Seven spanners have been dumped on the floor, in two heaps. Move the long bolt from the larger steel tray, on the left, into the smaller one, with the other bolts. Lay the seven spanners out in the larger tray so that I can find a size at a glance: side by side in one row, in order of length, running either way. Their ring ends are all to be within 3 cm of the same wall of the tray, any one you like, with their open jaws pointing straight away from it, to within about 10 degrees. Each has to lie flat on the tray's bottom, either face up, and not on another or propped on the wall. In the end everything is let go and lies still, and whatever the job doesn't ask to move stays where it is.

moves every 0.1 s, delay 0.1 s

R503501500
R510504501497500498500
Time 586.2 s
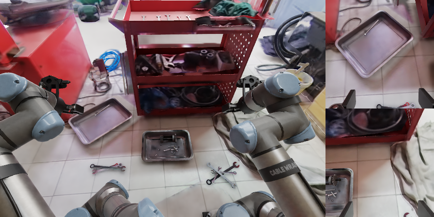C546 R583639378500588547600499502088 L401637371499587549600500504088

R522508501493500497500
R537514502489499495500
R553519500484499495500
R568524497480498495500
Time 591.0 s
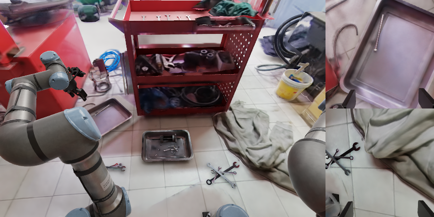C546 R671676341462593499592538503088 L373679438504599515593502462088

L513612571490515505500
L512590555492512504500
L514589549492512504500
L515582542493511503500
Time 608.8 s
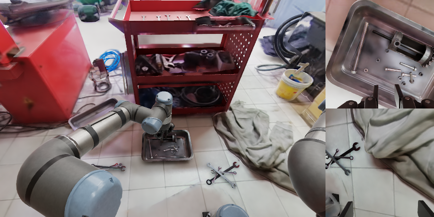C546 R671676341462593499592538503088 L507700383500600500585500553026

L560461492500475500500
L562460491500474500500
L544472493500482500500
L531480495500487500500
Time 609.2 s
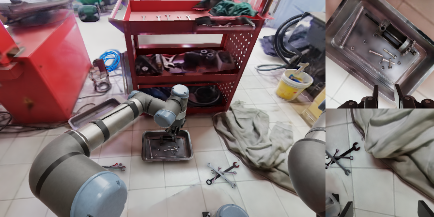C546 R671676341462593499592538503088 L522690382500600500571500570026

L518489497500493500500
L509495498500496500500
L504498499
L502499500
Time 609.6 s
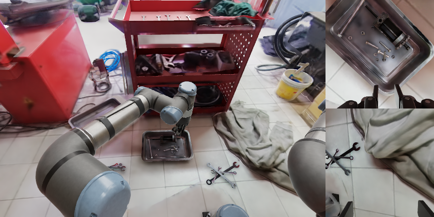C546 R671676341462593499592538503088 L527687381500600500567500575026

hold
hold
hold
hold
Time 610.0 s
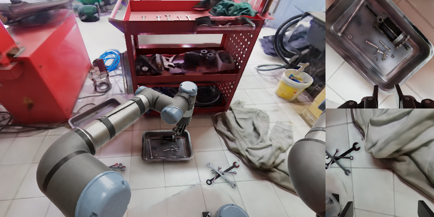C546 R671676341462593499592538503088 L527687381500600500566500575026

hold
L510501498
L538503491
L578507479500499500500
L621513459500497500500
L606512462
L629519442500496500500
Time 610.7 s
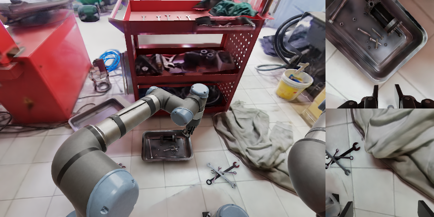C546 R671676341462593499592538503088 L547689377500600500565500576026

L597516452
L615523431500497500500
L586518444
L599524426500498500500
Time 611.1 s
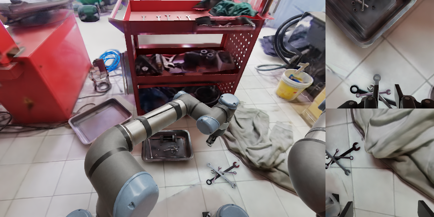C546 R671676341462593499592538503088 L573693365500600500563500577026

L597527418500497500500
L576522433
L561520441
L538513461
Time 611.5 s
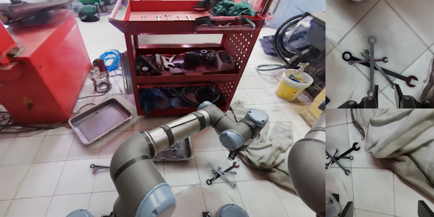C546 R671676341462593499592538503088 L593698350500600500562500578026

L522508476
L512504487
L505502494
L502501497
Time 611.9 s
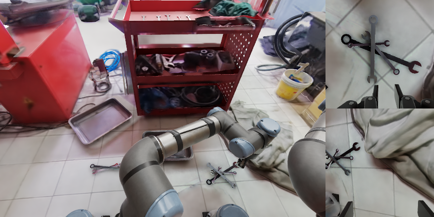C546 R671676341462593499592538503088 L600701343500600500561500579026

hold
hold
hold
hold
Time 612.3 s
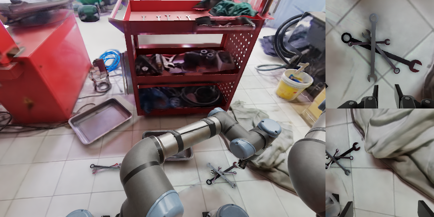C546 R671676341462593499592538503088 L601701343500600500561500579026

hold
L498509501
L493530501500502500500
L485557500500504500500
L475580498500506500500
L468588496500506500500
L469576495500506500500
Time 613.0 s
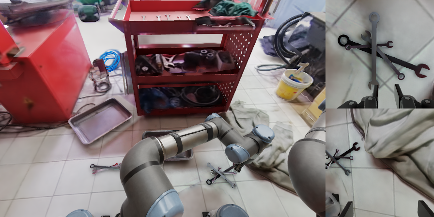C546 R671676341462593499592538503088 L597716342499600500564501577026

L476553495500504499500
L484531497
L491515498
L496506500
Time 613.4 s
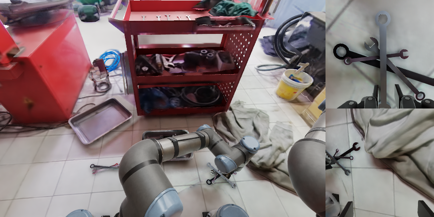C546 R671676341462593499592538503088 L591729341500600499566501575026

L498501500
hold
hold
L501498501
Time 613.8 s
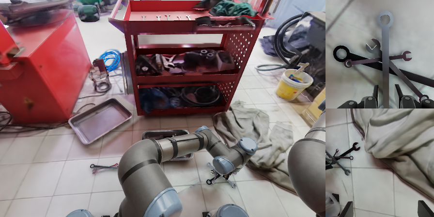C546 R671676341462593499592538503088 L591729341500600500567500575026

hold
hold
hold
hold
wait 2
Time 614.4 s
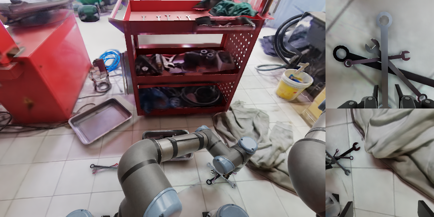C546 R671676341462593499592538503088 L591728341500600500567500575026

L499502499
L499502499
L499502499
L496504502504500503500
L494505504507500506500
L493505506509500507500
L493505506509500507500
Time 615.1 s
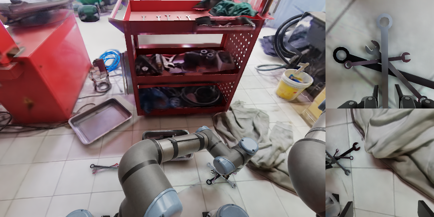C546 R671676341462593499592538503088 L590730341497600503567500575026

L494504507509500507500
L495503505507500505500
L497504504505501504500
L499505502503501502500
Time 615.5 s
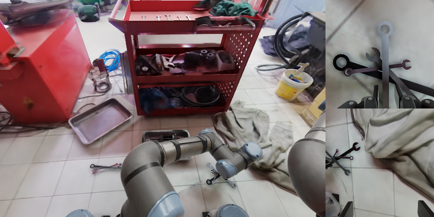C546 R671676341462593499592538503088 L589731343492599509567499575026

L500505501
L500506500
L501505500
L500506500
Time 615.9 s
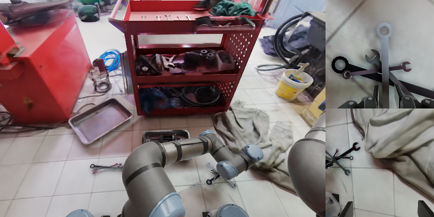C546 R671676341462593499592538503088 L588732343491599511567498574026

L500506500
L500505500
L500505500
L500504500
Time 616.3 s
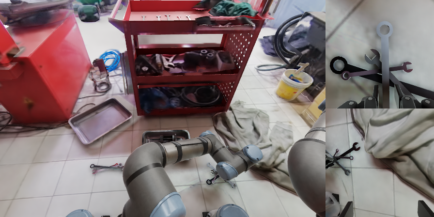C546 R671676341462593499592538503088 L588733343491599511567498574026

L500504500
L500504500
L500503500
L500503500
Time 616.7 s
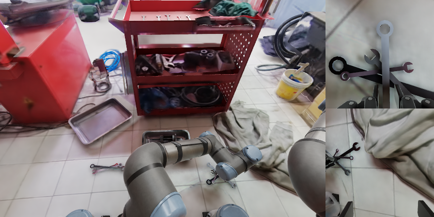C546 R671676341462593499592538503088 L588735343491599511567498574026

L500504500
L500504500
L500503500
L500503500
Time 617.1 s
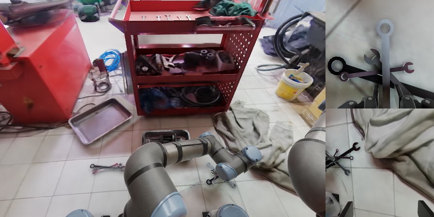C546 R671676341462593499592538503088 L588735343491599511567498574026

L500503500
L500502500
L500502500
hold
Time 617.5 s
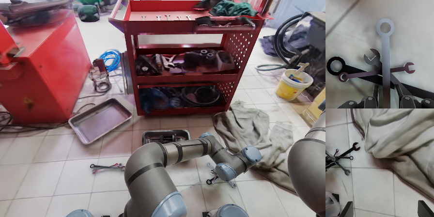C546 R671676341462593499592538503088 L588736343491599511567498574026

hold
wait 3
L500500500500500500475
L500500500500500500475
L500500500500500500475
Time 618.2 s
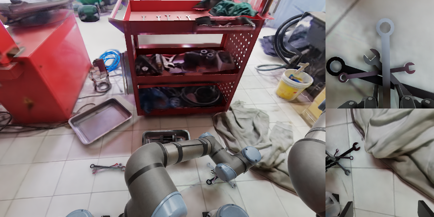C546 R671676341462593499592538503088 L588736343491599511567498574026

hold
L500500500500500500489
L500500500500500500490
L500500500500500500490
L500500500500500500490
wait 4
L500497500
L500495500
L500487500
L500479500
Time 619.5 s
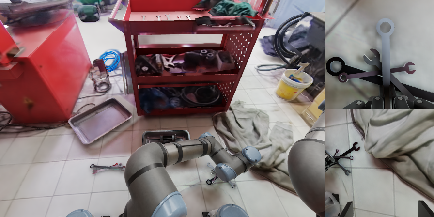C546 R671676341462593499592538503088 L588736343491599511567498574011

L501462500
L502448501
L491435502499496498490
L481426504498492497490
